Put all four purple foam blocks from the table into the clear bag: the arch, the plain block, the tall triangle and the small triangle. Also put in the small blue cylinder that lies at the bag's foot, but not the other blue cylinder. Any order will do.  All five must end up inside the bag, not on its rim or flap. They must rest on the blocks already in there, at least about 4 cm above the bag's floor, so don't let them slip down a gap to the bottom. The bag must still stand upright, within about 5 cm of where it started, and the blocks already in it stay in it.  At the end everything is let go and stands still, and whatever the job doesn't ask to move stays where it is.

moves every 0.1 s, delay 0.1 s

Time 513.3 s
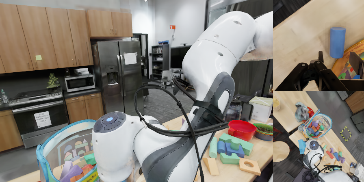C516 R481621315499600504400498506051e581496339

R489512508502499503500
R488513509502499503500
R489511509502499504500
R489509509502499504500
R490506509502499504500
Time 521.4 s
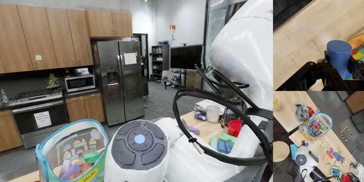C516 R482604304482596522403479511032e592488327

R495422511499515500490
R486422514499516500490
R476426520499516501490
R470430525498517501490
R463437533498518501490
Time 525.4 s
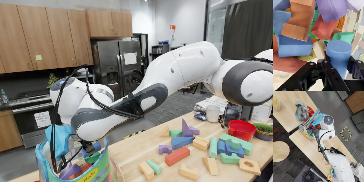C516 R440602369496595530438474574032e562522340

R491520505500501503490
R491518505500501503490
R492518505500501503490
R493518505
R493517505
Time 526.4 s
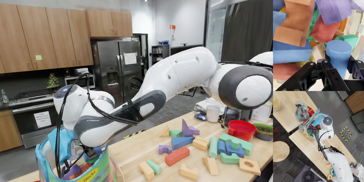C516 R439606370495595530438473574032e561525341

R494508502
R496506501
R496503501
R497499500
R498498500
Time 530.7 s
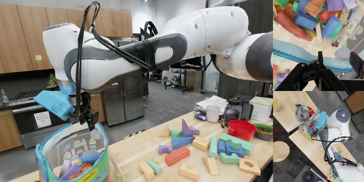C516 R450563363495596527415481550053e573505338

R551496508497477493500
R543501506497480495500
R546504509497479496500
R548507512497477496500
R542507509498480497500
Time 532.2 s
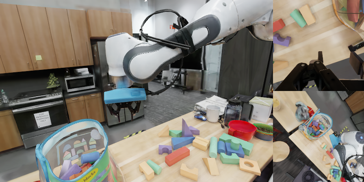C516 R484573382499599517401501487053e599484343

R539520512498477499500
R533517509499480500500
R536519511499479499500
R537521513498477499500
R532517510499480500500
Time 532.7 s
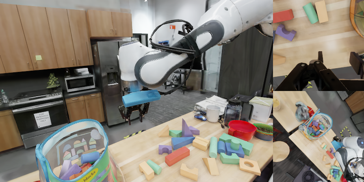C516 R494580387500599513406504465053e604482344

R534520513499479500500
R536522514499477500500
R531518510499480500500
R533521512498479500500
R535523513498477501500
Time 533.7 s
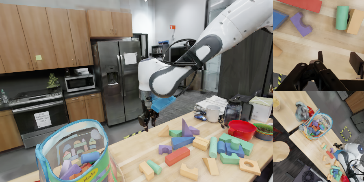C516 R512597400501600506432505427053e608481347

R530526513499477501500
R525522510499480502500
R526527512499479502500
R526531513499477501500
R522527510499481501500
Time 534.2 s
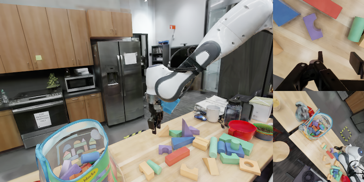C516 R521605405501600503450503414053e608482349

R522531512499480501500
R520531512499479502500
R518528510499480502500
R516527508499484502500
R513525506500488502500
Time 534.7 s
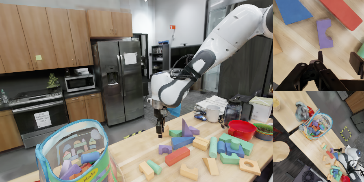C516 R527615411502600500468501405053e606484354

R510522504500491503500
R508519502501492503500
R507516502501493503500
R507513501501494502500
R507511501501494502500
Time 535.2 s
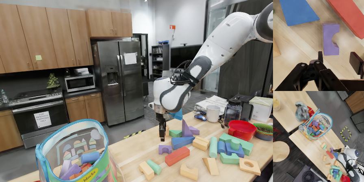C516 R529622412501600499474500403053e604486357

R507511501501495502500
R507511501501495502500
R506509501501495503500
R505507500501495503500
R504504500501496503500
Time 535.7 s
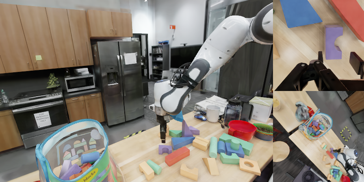C516 R531625413502600499476499403053e603487358

R504502499502496502500
R503502498502496502500
R503501498502496502500
R504501497501497502500
R504500498
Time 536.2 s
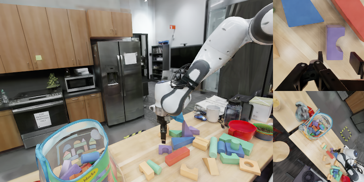C516 R531626413500600500479500402053e603487359

R503498498
R502496498
R500495498
R500495498
R500497499
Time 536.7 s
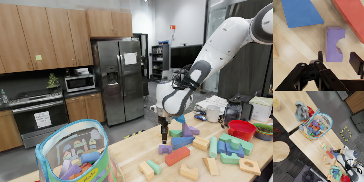C516 R531626413499600500480500402053e604487359

hold
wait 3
R500511499
R499521497
R499529497
R496533499
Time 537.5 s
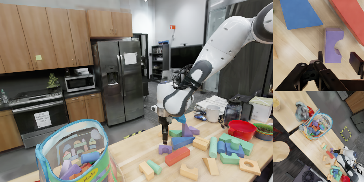C516 R532627412499600500480499402053e604487359

R495533501
R494529503
R494525504
R494520504
R494518505
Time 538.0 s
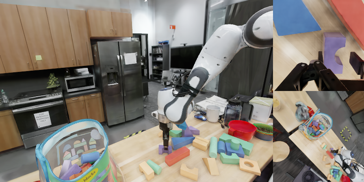C516 R533636411499600499479498402053e601490362

R494517506
R493517506
R494517506
R493514506
R493512507
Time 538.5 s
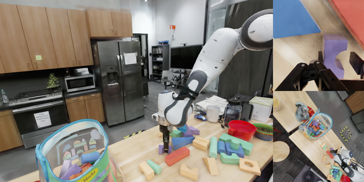C516 R533639410499600498480498402053e599491363

R493509507
R493508507
R493507507
R493507507
R494507506
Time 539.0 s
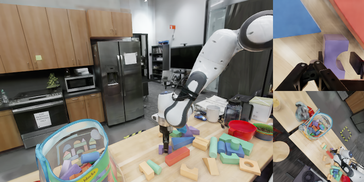C516 R532640411499600499480499402053e598492364

R496506505
R498504503
R499502501
hold
R501498499
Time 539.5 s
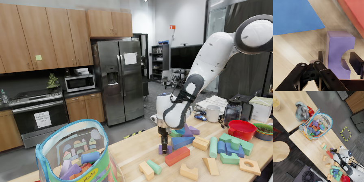C516 R531642412499600500479500402053e597494365

R501498499
R501498499
R501498499
R501498499
R501498499
R501498499
R501498499
R501498499
R501498499
R501498499
R501498499
R502498499
R502499499
R502499499
R502500498
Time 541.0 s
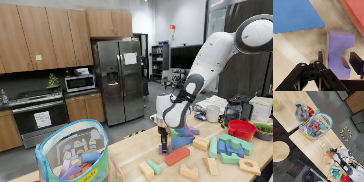C516 R531641412499600500479500402053e597493365

R502500499
hold
R501500500500499500460
R500500500500499500460
R500500500500499500460
R500500500500499500460
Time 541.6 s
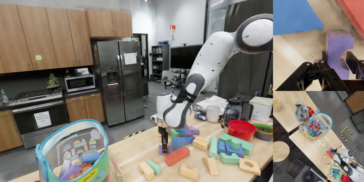C516 R531641412499600500479500402032e597493365

R500500500500499500469
R500500500500499500478
R500500500500499500483
R500500500500499500483
R500500500500500500483
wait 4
R500486500
R500472500
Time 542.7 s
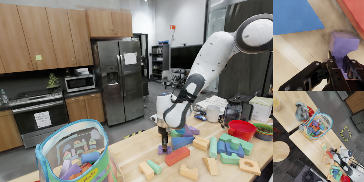C516 R531640412499600501480500402017e599491363

R499451498500499500490
R499434494
R492426483501496501490
R485424473501494502490
R478429463502493503490
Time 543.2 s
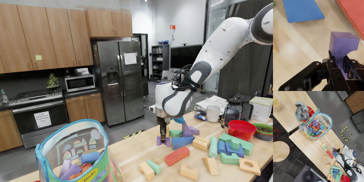C516 R528620412498600504483503402017e605485356

R475435458502492503490
R471440456502492503490
R470442456502493503490
R467444456502494503490
R464445457503494503490
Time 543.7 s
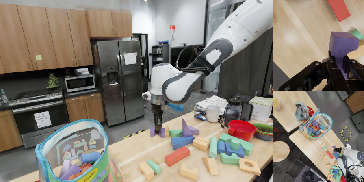C516 R517597397492599509496508400017e615478343

R461446457503494502490
R458447458503494502490
R456449460504494501490
R454450461504494501490
R451453462504495501490
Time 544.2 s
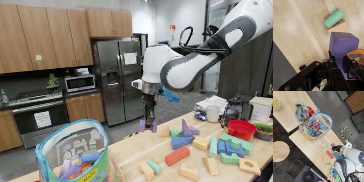C516 R501576379485598514508515401017e619476335

R449455462504495501490
R451462466504496501490
R453470470503496500490
R454477474502497500490
R463487484
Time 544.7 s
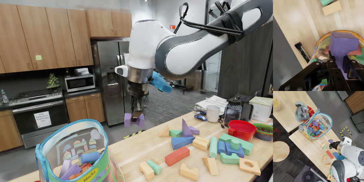C516 R489562366481596519515522404017e617477334

R461490485501499499490
R459490483501498499490
R454488478501497500490
R461491481
R458494482500499499490
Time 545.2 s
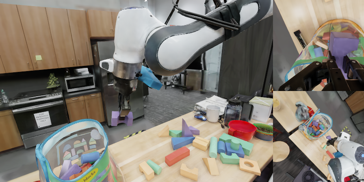C516 R478556359478595521520526405017e611479335

R455496482501499499490
R449496480502498499490
R457499483
R454504484500499500490
R452508486500499500490
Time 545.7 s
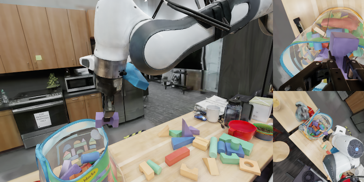C516 R467553352476594524525530408017e602482337

R446511485501498500490
R456511488
R455518490501499499490
R454524494501499499490
R450529494502499500490
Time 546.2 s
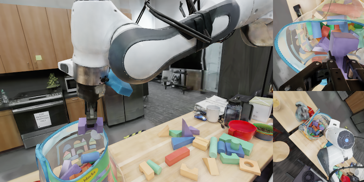C516 R454555347474593527529534411017e591489338

R459526496
R460532499501500500490
R461536503501499500490
R459540505502498500490
R465534504
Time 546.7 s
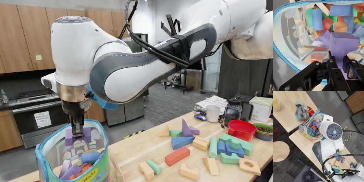C516 R444565346473592529533537413017e581497339

R464538506
R465541508
R464545510500499502490
R469538508
R470541509
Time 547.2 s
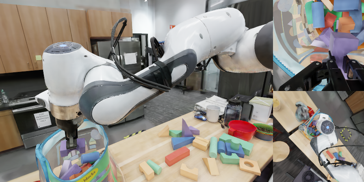C516 R436577349473592530534538414017e573505339

R471543510
R471545512
R474540510
R476538510
R478533509
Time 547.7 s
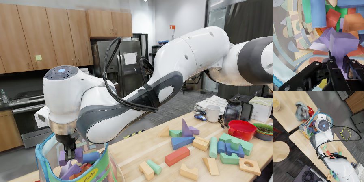C516 R431589352473592530534538414017e567513340

R480530508
R481527507
R483524506
R484522506
R485520505
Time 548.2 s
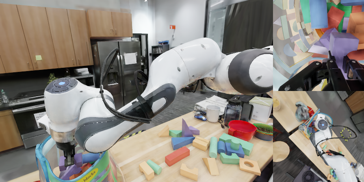C516 R428596354473592529534538414017e564519341

R486520505
R486519505
R486520505
R487517504
R488515503
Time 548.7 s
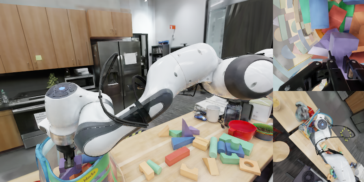C516 R427599355473592529534538414017e563522341

R489513503
R490511502
R491509502
R493506501
R495502501
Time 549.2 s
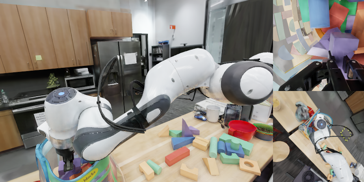C516 R424603355472591529534538414017e561525341

R498498501
R500497501
R502497500
R503499500
R503500500
